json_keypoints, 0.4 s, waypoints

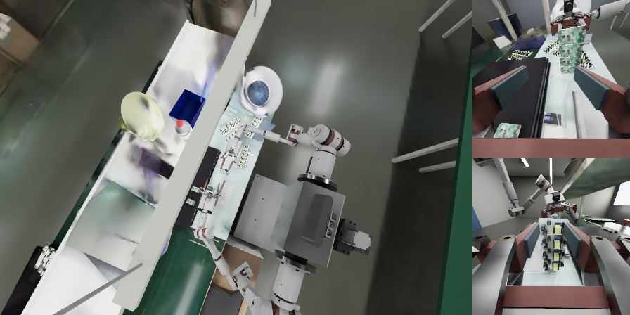R 437 -143 176, 0 100 0, 100 0 0, 41. L 475 -31 163, 16 -89 -43, -98 -9 -17, 69. Camera 292 60 1418, 8 -23 -97, -93 -36 0
{"right": {"points": [437.6, -262.9, 175.8, 406.9, -143.0, 176.5, 467.7, -142.9, 176.3]}, "left": {"points": [455.9, 75.7, 214.5, 431.4, -35.1, 155.3, 518.8, -26.8, 170.6]}}

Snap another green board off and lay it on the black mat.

{"right": {"points": [438.3, -263.7, 177.2, 428.2, -143.7, 178.3, 448.2, -143.7, 178.4]}, "left": {"points": [440.5, 47.1, 184.5, 397.9, -73.6, 176.9, 488.1, -71.7, 177.4]}}
